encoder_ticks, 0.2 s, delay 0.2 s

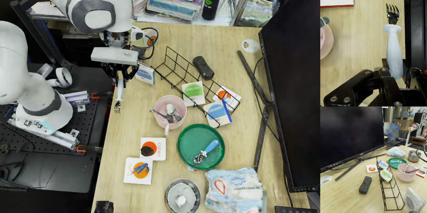R joints 18 -24 10 -164 -15 129 -52, 280 83 152, -5 -35 -94, -100 3 4, 24. Camera 456 -337 797, -3 46 -89, 100 7 0
2252,1772,2165,177,1875,3515,1462,24

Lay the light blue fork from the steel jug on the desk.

2060,1972,2204,139,1493,3640,1726,1
